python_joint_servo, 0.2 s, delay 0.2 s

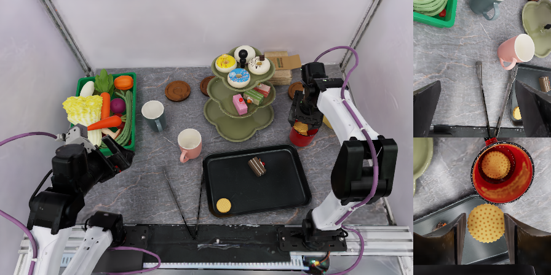R joints 2 95 78 -53 8 17, 347 -298 140, 35 -11 -93, -26 -96 1, 46. L joints -9 26 47 -55 -3 -34, 176 267 230, 83 -8 -55, 22 -87 45, 92. Camera -167 -26 940, 50 5 -86, 2 -100 -5
right.servo_j([0.042, 1.656, 1.358, -0.919, 0.144, 0.291])
right.gripper.move(0.046)
left.servo_j([-0.149, 0.446, 0.812, -0.954, -0.048, -0.594])
left.gripper.move(0.092)

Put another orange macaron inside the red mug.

right.servo_j([-0.034, 1.741, 1.475, -0.942, 0.101, 0.199])
right.gripper.move(0.029)
